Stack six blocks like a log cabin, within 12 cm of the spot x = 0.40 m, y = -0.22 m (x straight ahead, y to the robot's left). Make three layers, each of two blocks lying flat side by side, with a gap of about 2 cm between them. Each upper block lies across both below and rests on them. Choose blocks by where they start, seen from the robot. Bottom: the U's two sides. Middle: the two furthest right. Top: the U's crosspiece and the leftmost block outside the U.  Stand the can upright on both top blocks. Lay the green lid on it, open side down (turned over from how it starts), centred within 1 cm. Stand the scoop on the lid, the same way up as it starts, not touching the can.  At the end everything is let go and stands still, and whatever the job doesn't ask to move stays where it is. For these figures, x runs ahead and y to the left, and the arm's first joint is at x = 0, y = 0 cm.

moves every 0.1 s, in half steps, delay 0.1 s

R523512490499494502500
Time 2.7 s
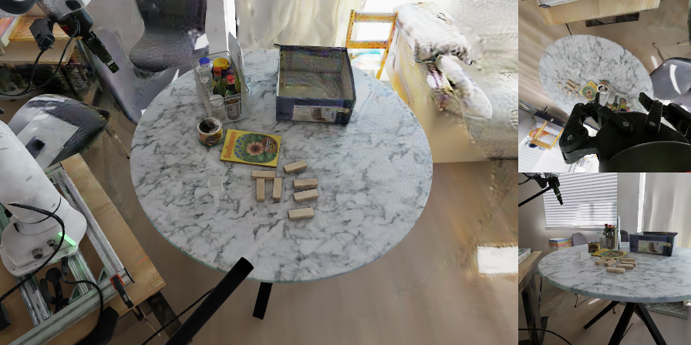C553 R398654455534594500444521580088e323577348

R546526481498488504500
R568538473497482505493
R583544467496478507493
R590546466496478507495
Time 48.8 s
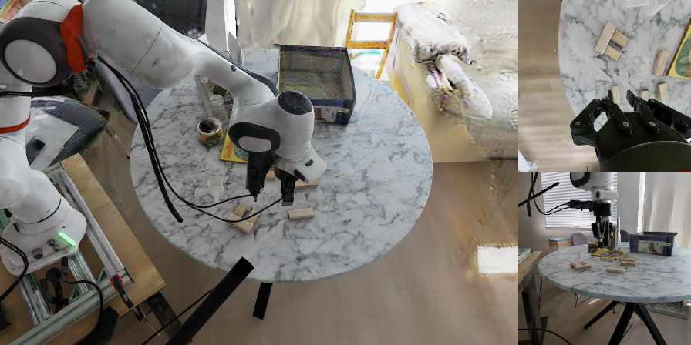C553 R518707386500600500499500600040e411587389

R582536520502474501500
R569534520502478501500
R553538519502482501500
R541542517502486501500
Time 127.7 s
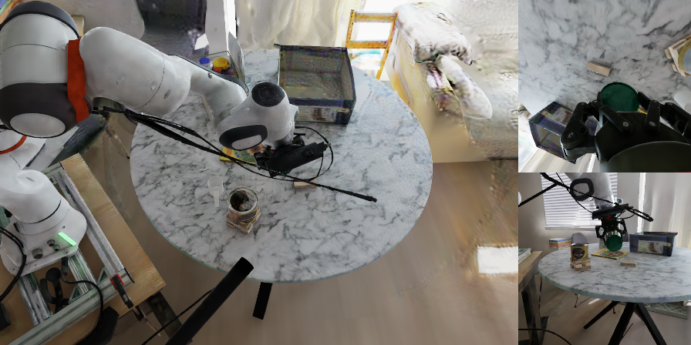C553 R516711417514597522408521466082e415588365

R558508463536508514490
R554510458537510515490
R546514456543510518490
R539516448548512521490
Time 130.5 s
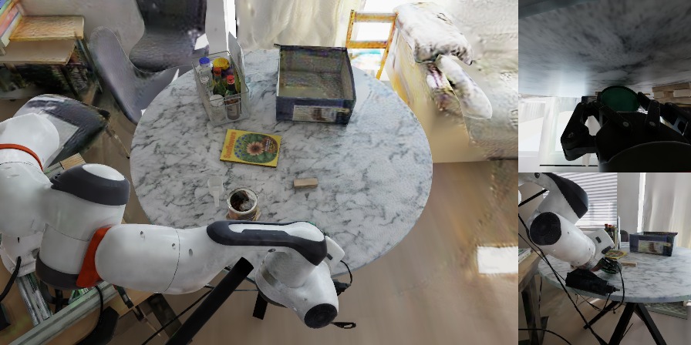C553 R528728377497553585400500496082e424635324

R495532475491498500490
R494530477491498500490
R493530478491498500490
R495530479491498500490
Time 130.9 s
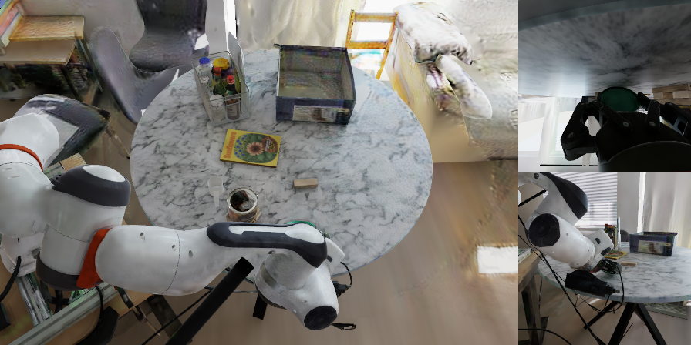C553 R528728376497553585400500497082e425635325

R495530479491498500490
R495530479491498500490
R495528475484498501490
R494528468476498499490
R495528466462498498490
R495528461449498498490
R493526462437500499490
R490524463430502500490
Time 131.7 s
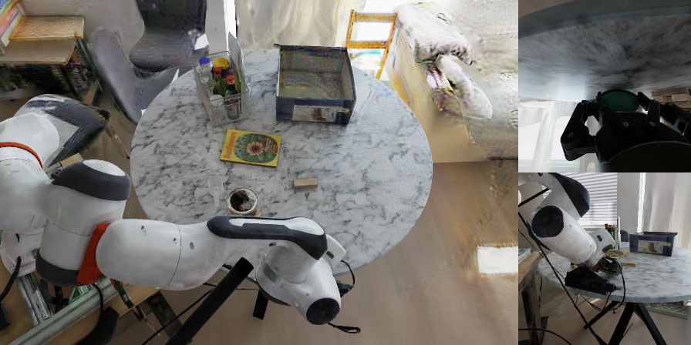C553 R529730375497561579400501495082e425632326

R485522463426502500490
R481518463426502500490
R478516464428502500490
R477514463430502500490
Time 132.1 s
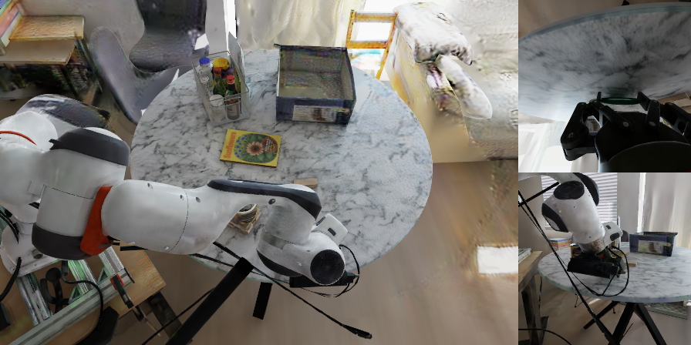C553 R530732373498582557400501495082e427621334

R477512461430504500490
R476514460431504498490
R476514460433504499490
R477512463434504497490
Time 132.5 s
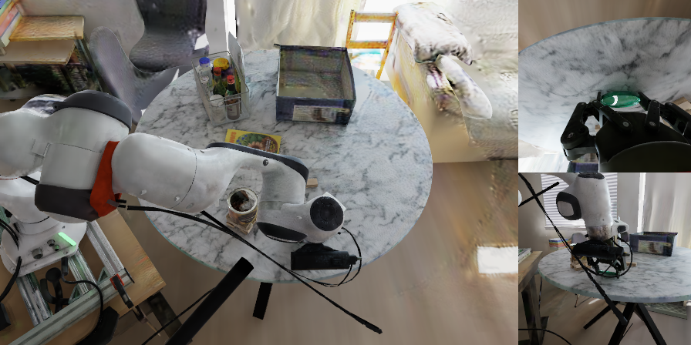C553 R530734371498597525400499494082e428612348

R478510464436504498490
R478510464437504496490
R483506468439504495490
R484506469440504494490
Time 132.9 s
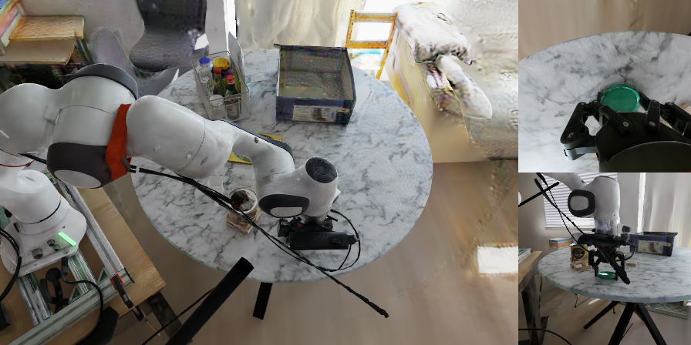C553 R529736369498600497400498494082e430608360

R484504474458504494490
R483504476475504496490
R483506477489504499490
R483506477496504500490
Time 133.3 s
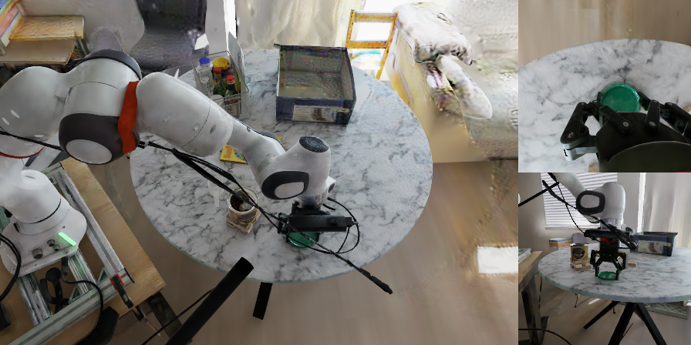C553 R530736368501597478400499494082e430607369

R483506477496504500490
R483506477
R482506482
R484506487
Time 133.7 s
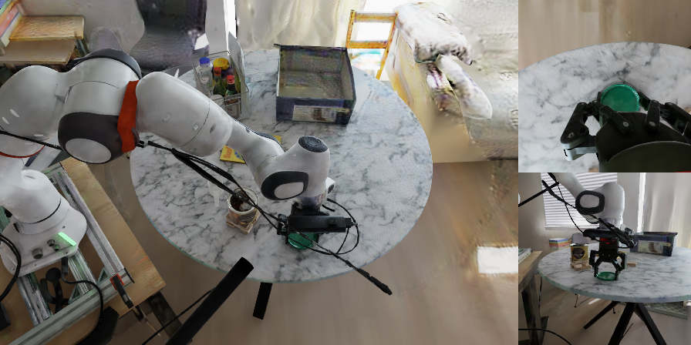C553 R529736366501597476400499495082e430607369

R487506491
R488506494
R489506494
R492506498
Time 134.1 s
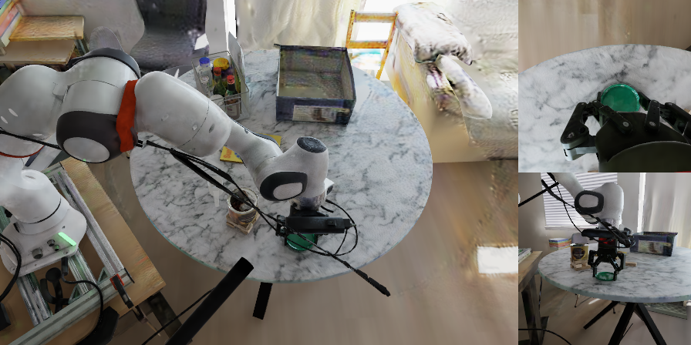C553 R528736365501597475400499495082e430606369

R494506499
R494506499
R494506499
R489478499
R486448502502502501490
R477402506504502500490
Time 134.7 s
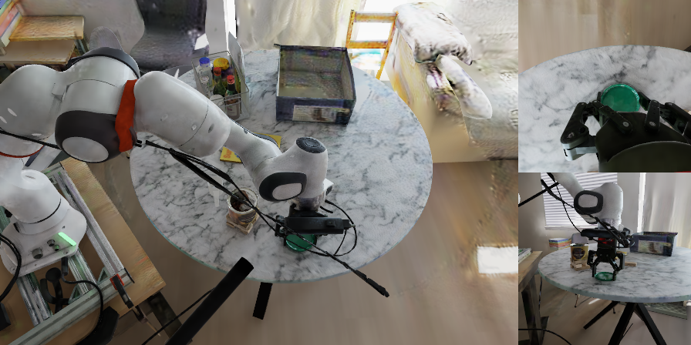C553 R527736365500597475400499496082e429605369

R473358513507502499490
R463326523509502500490
R466358525509500500490
R459360531511500501490
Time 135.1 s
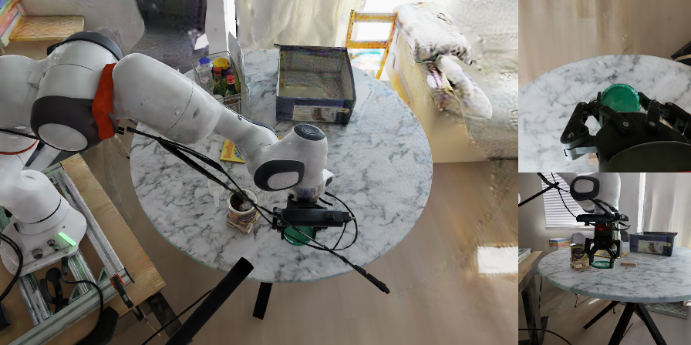C553 R525721364501597476400500498082e423597368

R435374538512500502490
R412376547512500502490
R399402551512498502490
R392428552511498501490
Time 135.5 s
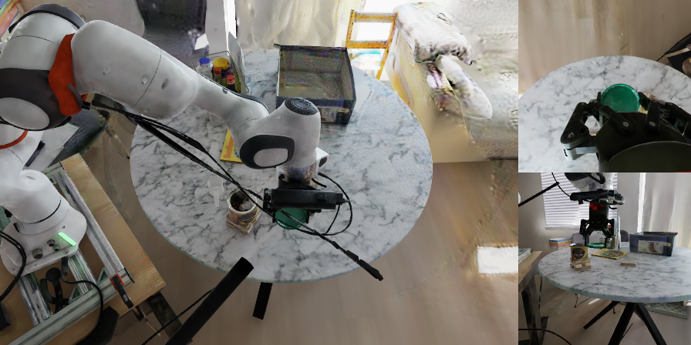C553 R518705368500598479400500500082e412586369

R390452551511498501490
R418468541509498500490
R426480538508498497490
R430486538509498496490
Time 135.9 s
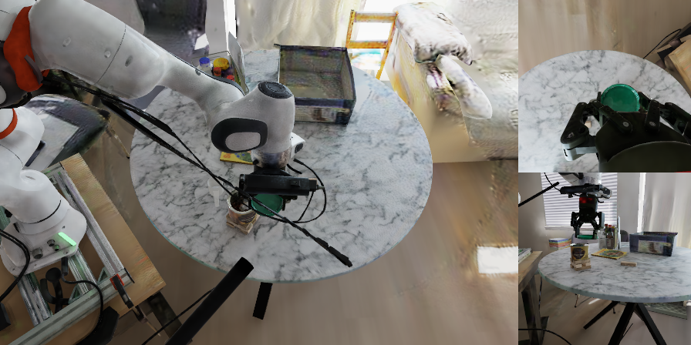C553 R502700373497598481400497500082e401577371

R431488541510500494490
R438486540508500493490
R457494534508500493490
R476500528506500492490
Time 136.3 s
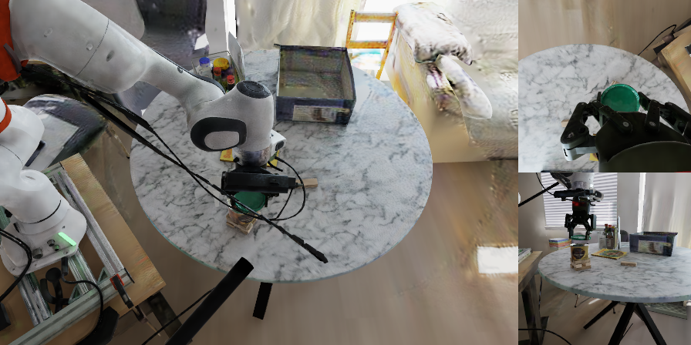C553 R491702377497598483400497500082e394573372

R490506524505500494490
R500506522505500494490
R508502520505500494490
R512500520505500494490
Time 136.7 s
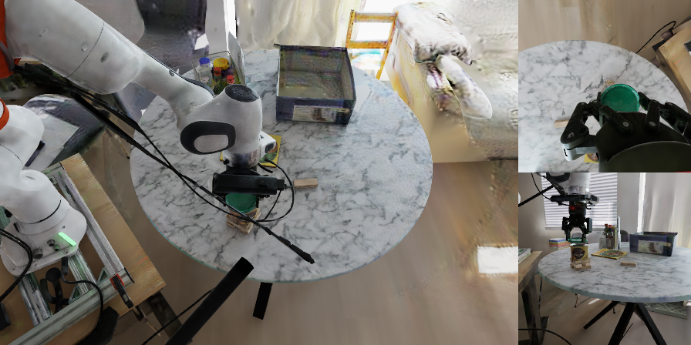C553 R486705378497599483400497500082e392572373

R516500517505500494490
R518500518505500494490
R518500516504500493490
R517502516503500495490
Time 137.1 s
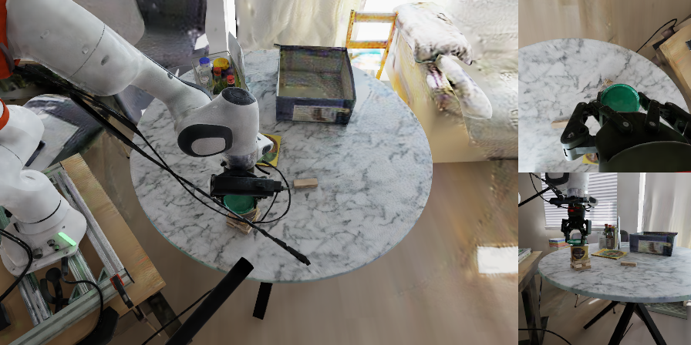C553 R485707378497599484400497500082e392572373

R519498515503500495490
R522494514503498495490
R525492513503498495490
R525492513503498495490
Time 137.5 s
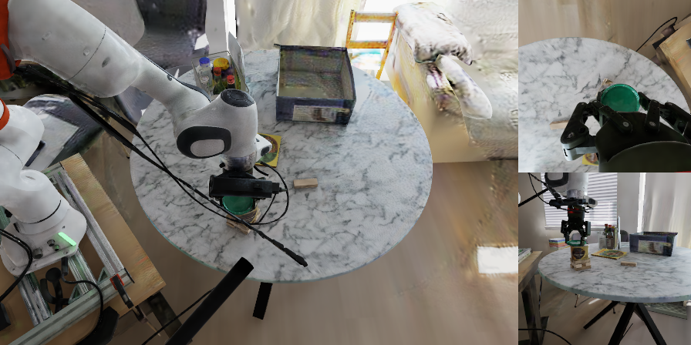C553 R484708378497599484400497501082e393573373

R525492513503498495490
R525492513503498495490
R521492511
R518492509
R514494507
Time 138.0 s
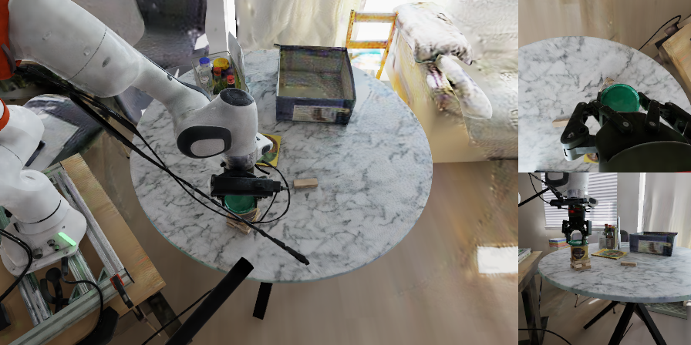C553 R486708379499599485400499500082e393573373

R509496505
R504500502
hold
hold
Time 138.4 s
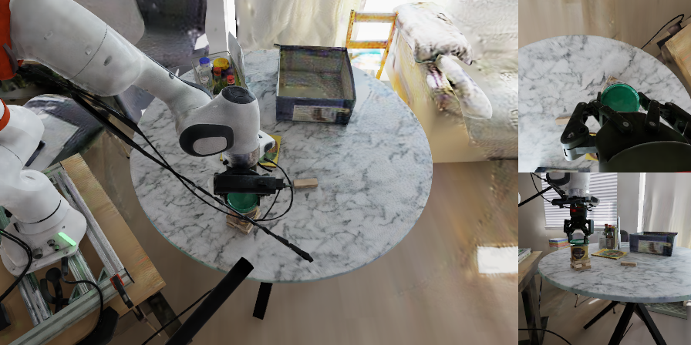C553 R488707380500599485400500500082e393573373

hold
hold
hold
R498498499500500500514
R498498499500500500506
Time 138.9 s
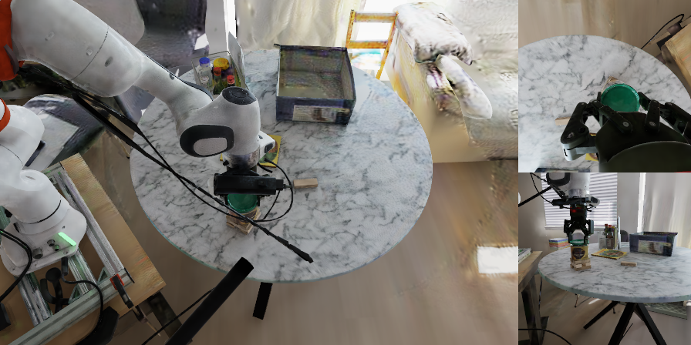C553 R488708380500599485400500500082e394573373

R498498499500500500507
hold
hold
hold
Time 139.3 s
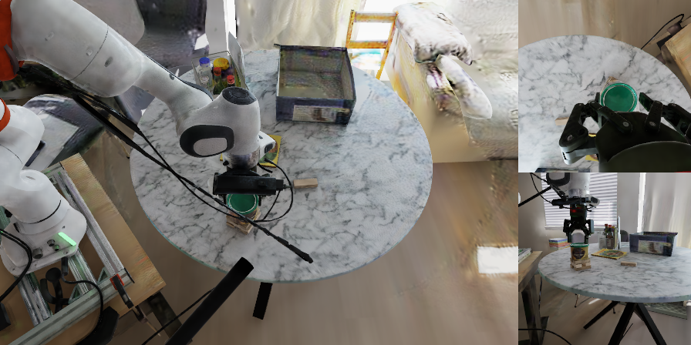C553 R488707380500599485400500500088e393573373

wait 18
R496474500
R496448500
R480444526503500499494
R465450549505500498494
R456466563507500499495
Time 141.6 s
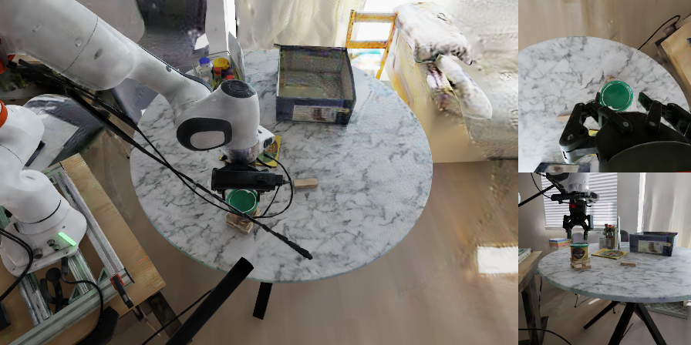C553 R486702381499599487400499500084e389571373

R445484571507500499495
R441492573507500499495
R441498575507500499495
R441500578507500499495
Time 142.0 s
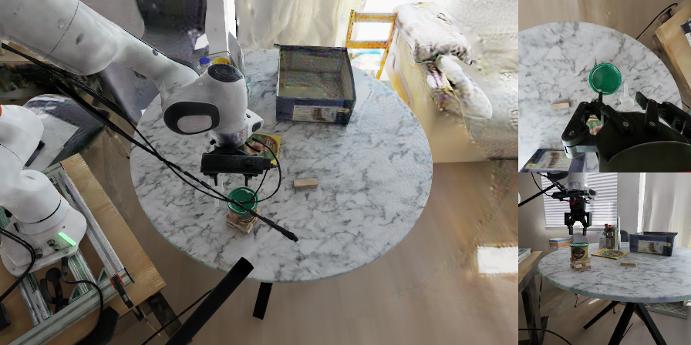C553 R479699392498600491400498500076e382569376

R443502579506502497494
R446504578507502495500
R456522567508504493494
R468536553508504493494
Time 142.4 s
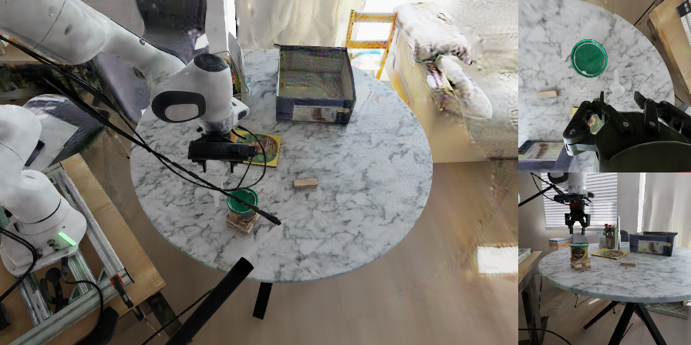C553 R469700404497600495400497498070e377568378

R480544539507504495500
R488544532507506495500
R498534526507506495500
R507534522505504496500
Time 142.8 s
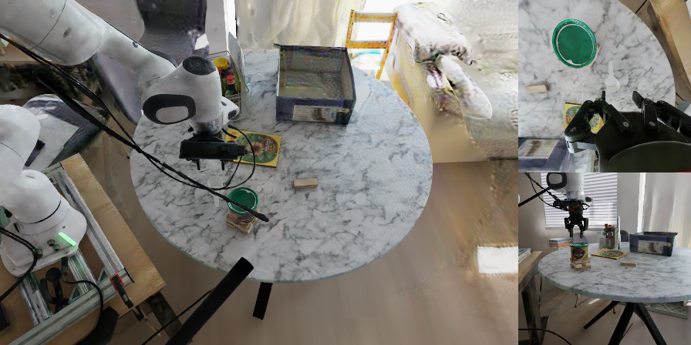C553 R464705409498600498400498498065e376567379

R511532517505504496500
R512532515502504496500
R513532514502504496500
R513532514
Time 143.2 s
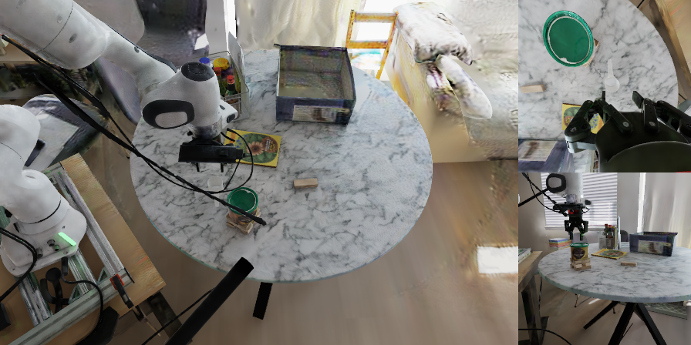C553 R463708410498600499400497498065e379568379

R514532512
R515530510
R515526510
R516520508
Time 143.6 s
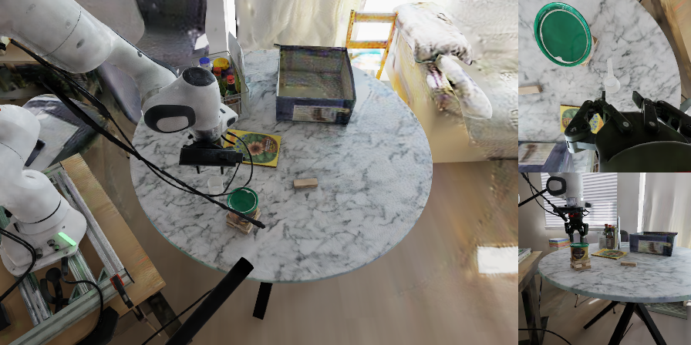C553 R463711410497600500400497499065e381569379

R516514508
R517510507
R517510507500502496500
R512510506
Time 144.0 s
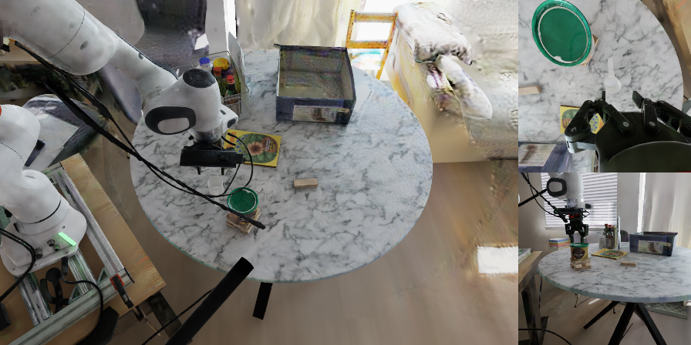C553 R463712410498600500400498499065e382569379

R511508506
R507504504
R508500502
R506498501
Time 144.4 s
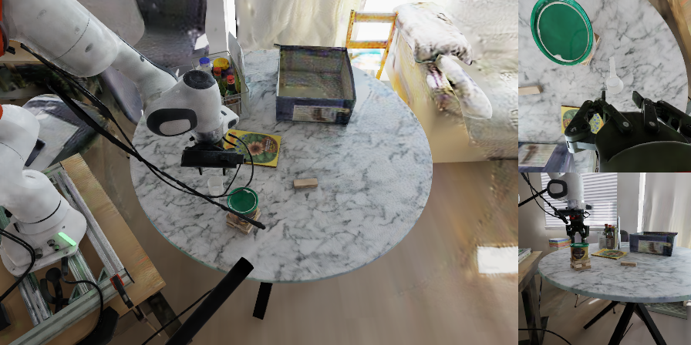C553 R464713411499600500400499500065e384569379

R503496499
R500498500
hold
hold
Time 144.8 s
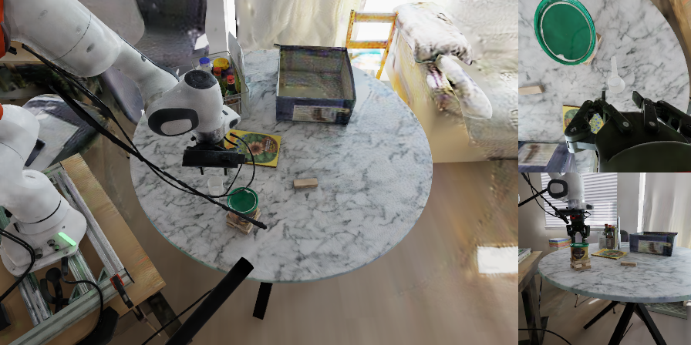C553 R465713411499600500400499500065e385570379

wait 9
R501514494
R506528488
R506530488
R510538489
R513538496
R513536500
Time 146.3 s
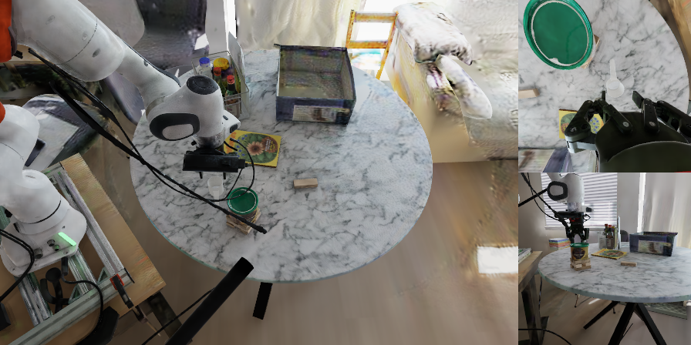C553 R464717409497600499400497499065e387571379

R514534503
R512530504
R512526504501502494500
R510522503501502494500
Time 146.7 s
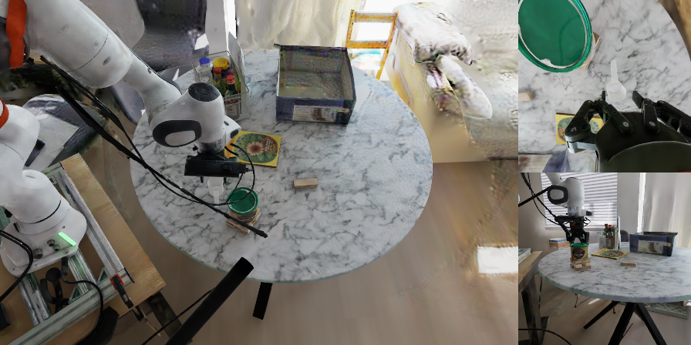C553 R464721409497600499400497499065e391572379

R507520504
R504518502
R504514502
R504510502
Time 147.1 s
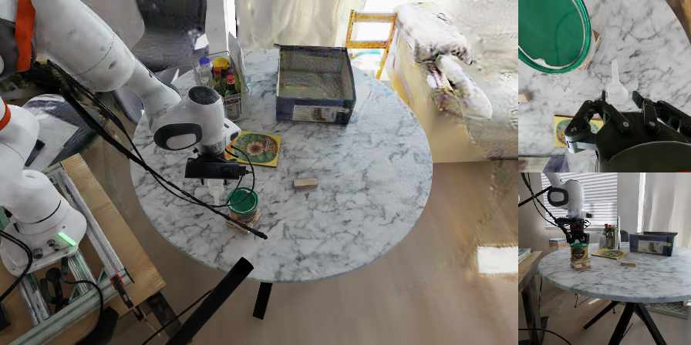C553 R464723409498600499400498499065e393573379

R505508503
R505506503
R502504501
hold
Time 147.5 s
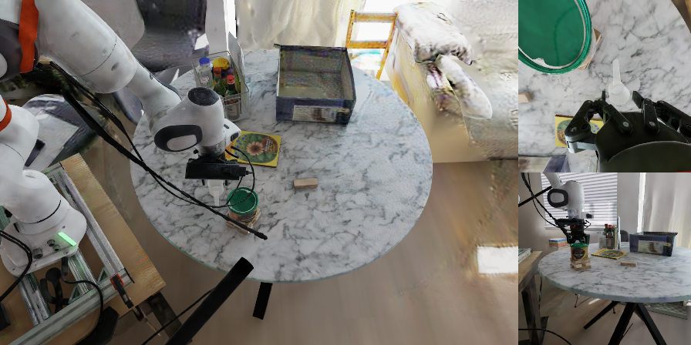C553 R465724409499600500400499499065e394573379

hold
hold
hold
hold
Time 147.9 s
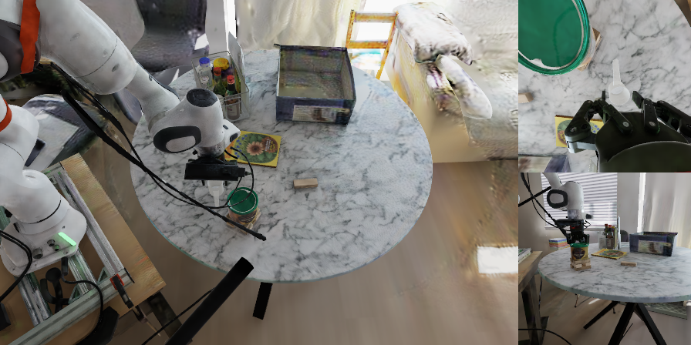C553 R465725409500600500400500500065e394574379

hold
R501498498500500500467
R501498498500500500467
R500498500500500500471
R500498500500500500481
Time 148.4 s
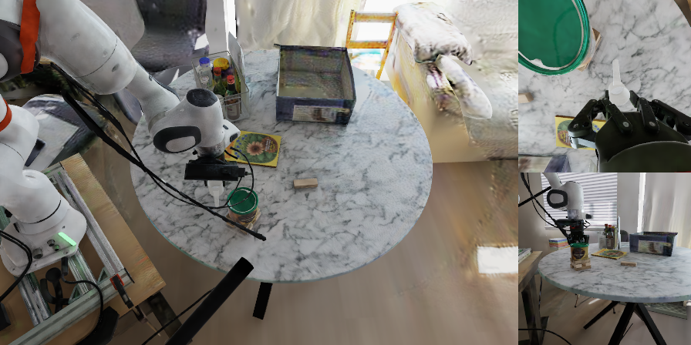C553 R465725409500600500400500500048e394574379

R500498500500500500487
R500498500500500500487
R500498500500500500487
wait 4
R499470497
R500442496
R505398487
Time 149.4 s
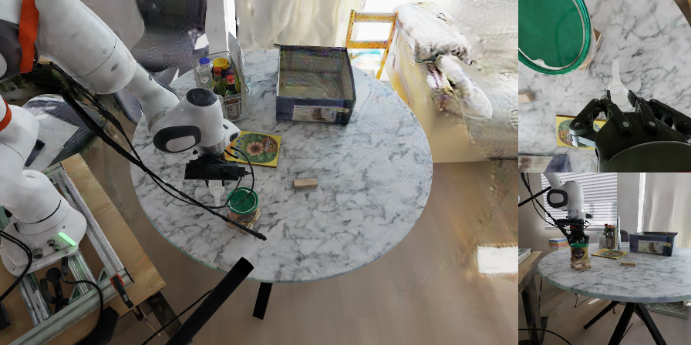C553 R466724409500600500400500500045e392573379

R508362480
R518342471
R523334465
R533368454
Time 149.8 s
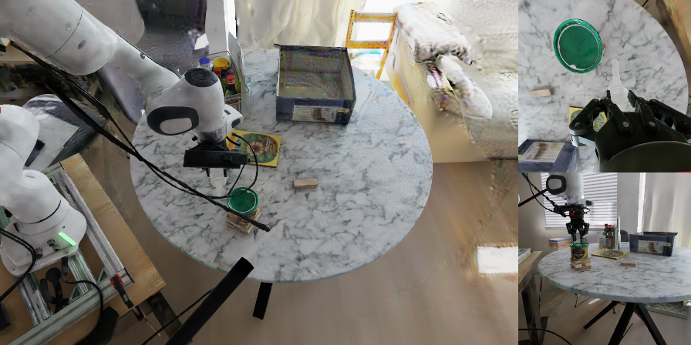C553 R469706406501600499400501501045e380568379

R541404447
R549436440503498506490
R537468459504498509490
R544490455504498509490
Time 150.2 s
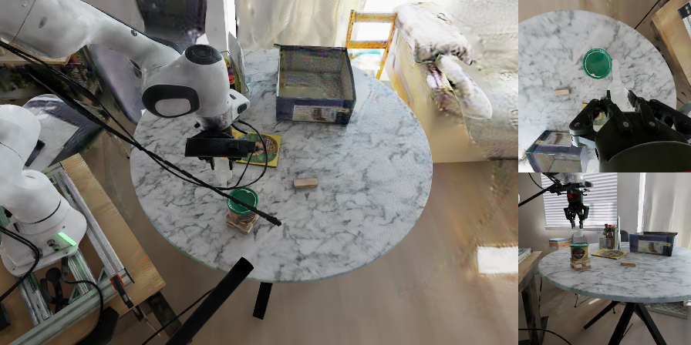C553 R475690398503600498400503501045e371566378

R551504454505496507490
R558512449503496506490
R557514451503496508490
R549524458503496508490
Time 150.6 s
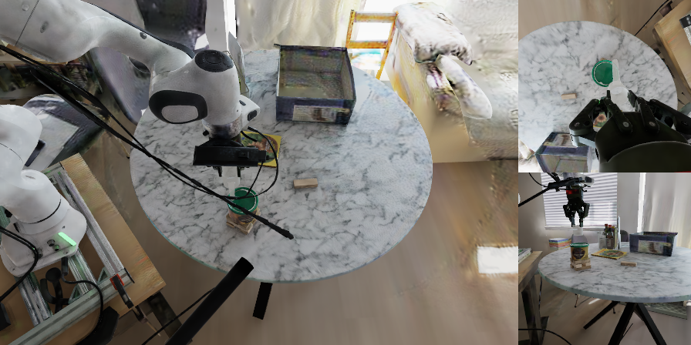C553 R481688391503600499400503502045e374567376

R542530468503496508490
R534532475501494507490
R529530479502494505490
R527526483500494504490
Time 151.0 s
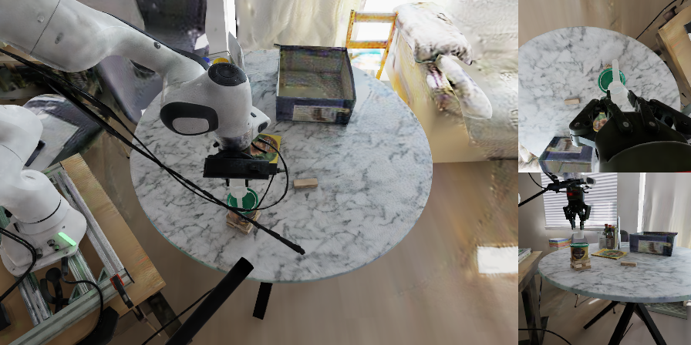C553 R485691386501600499400501502045e380568375

R522526489
R518526491
R514526494
R512526495
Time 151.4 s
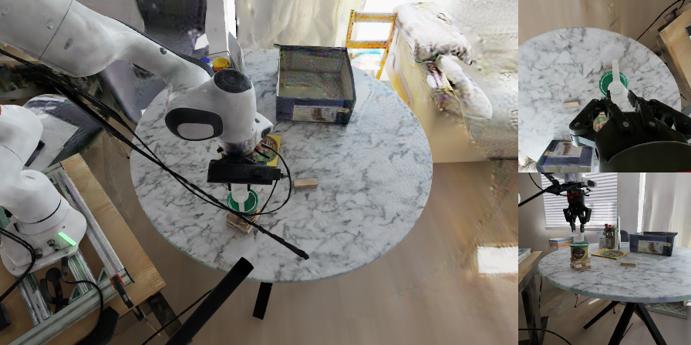C553 R486694385500600499400500501045e383569374

R510524494
R509520496
R509516496
R507514495
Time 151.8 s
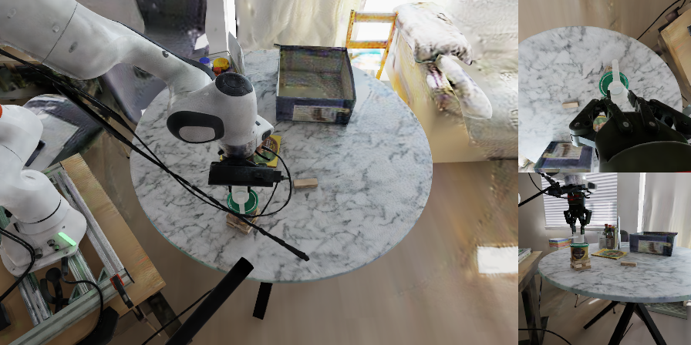C553 R486695385500600499400500501045e384569374

R507512495
R507512495
R507512495
R506508497
R505504498
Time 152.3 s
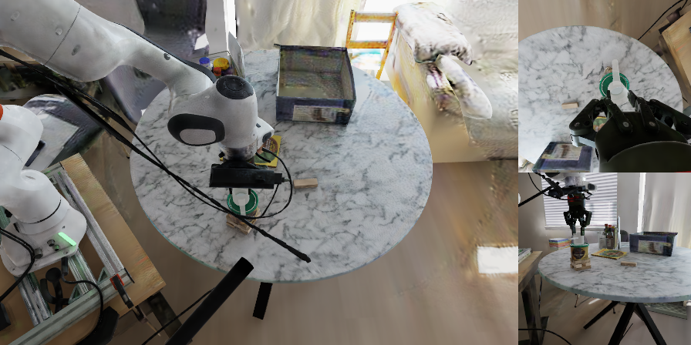C553 R486697384499600499400499500045e385570374

R506500501
R505496503
R503498504
hold
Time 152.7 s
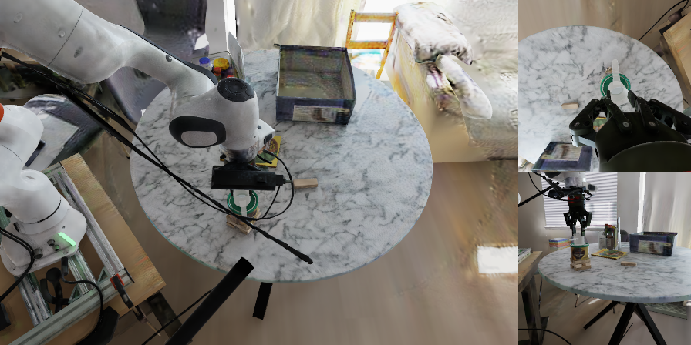C553 R487697384500600499400500499045e386570374

hold
hold
hold
hold
R498498499502502501523
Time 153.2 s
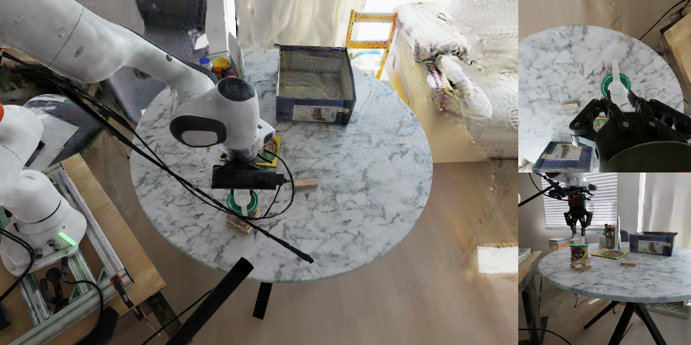C553 R487697384500600499400500499045e386570374

R497498501502502501523
R497498501502502501523
R498498504502500501513
R498498504
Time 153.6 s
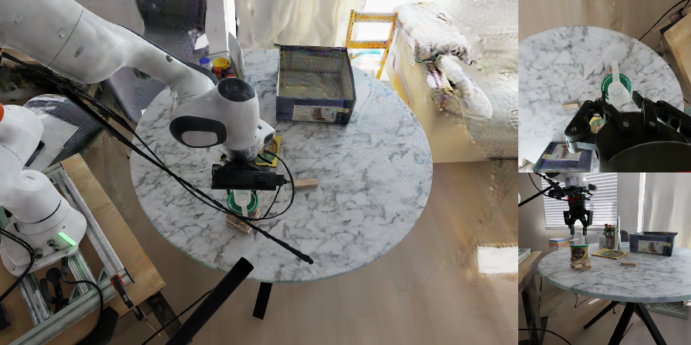C553 R487697384500600499400500499066e386570373

R498498504
hold
hold
hold
hold
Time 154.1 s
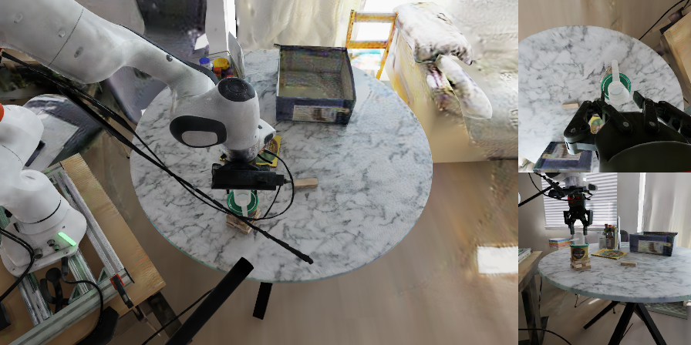C553 R487697384500600500400500500068e386570373

hold
hold
R498484499
R496468500
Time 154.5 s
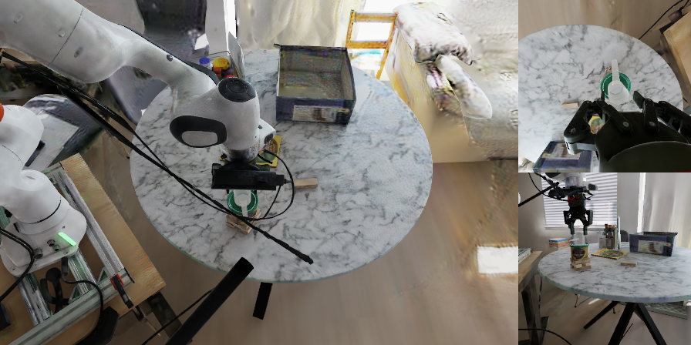C553 R487697384499600500400499499068e386570374

R496442498
R496418498
R497416496
R497422496
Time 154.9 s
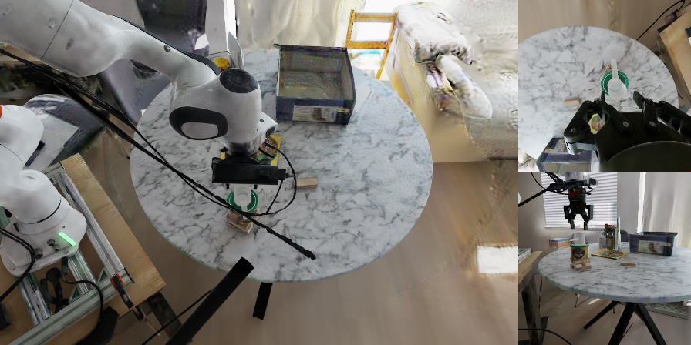C553 R488690384499600501400499499068e383569374

R496450495
R496474495
R494492495
R496500495
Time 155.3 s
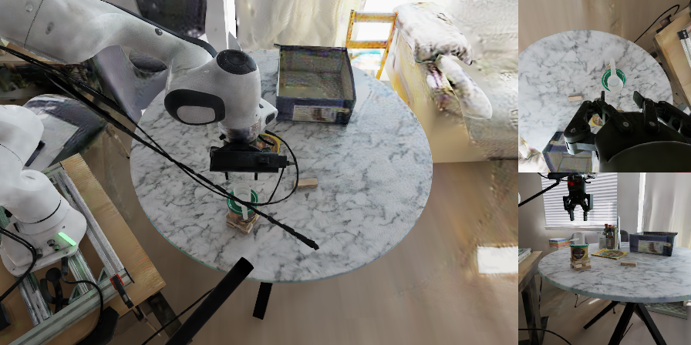C553 R488682385499600500400499499068e379568374

R496500495
R497500494
R497500494
R496500495
R497500496
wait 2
